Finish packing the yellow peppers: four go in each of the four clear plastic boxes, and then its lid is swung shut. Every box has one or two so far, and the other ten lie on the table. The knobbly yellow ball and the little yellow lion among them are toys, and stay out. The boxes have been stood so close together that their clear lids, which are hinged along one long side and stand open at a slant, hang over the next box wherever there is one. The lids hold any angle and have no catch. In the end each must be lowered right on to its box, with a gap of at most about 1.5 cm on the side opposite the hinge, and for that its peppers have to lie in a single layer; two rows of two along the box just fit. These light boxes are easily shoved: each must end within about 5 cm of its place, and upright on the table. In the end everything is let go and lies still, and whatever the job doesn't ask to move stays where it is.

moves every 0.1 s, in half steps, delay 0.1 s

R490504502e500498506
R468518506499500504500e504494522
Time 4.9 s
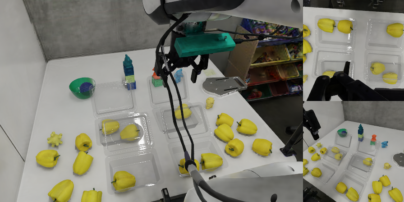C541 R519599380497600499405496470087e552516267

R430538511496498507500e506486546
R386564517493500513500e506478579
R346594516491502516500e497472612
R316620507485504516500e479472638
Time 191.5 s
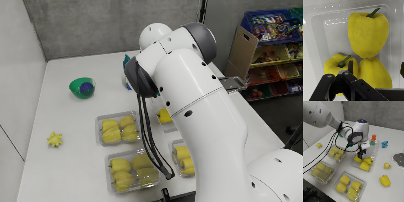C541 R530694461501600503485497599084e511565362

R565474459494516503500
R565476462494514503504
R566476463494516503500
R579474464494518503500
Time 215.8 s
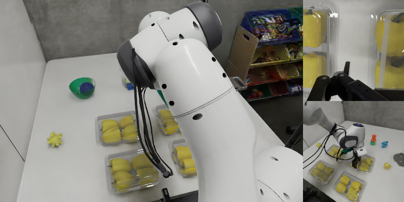C541 R534694434504599488469512594087e508552354

R508518488
R507512490
R507508493506498503500
R507508493
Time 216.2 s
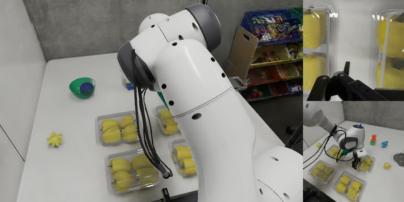C541 R535695433504599488469513594087e508553354

R505508491
R507506490
R505506488
R505504488
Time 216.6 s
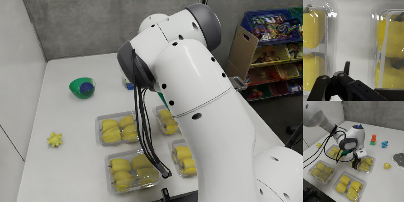C541 R535696434504600491468510594087e508553354

R505504488
R505504488
R505504488
R504502490
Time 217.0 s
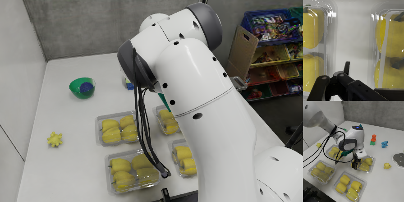C541 R535696433503600492468509594087e508553354

R504504490
R502504491
R501504493
R500504494
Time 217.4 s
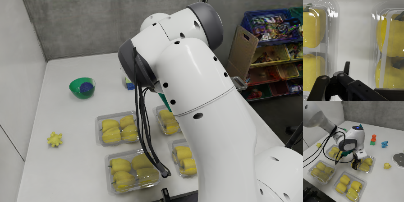C541 R535696433503600492469509595087e509551353

R500504494
R500502494
R500502494
R500502494
R500502494
R500502494
R500502494
R500478494
R500452494
R497406492
R491362495
R468328484501500501500
R463358485
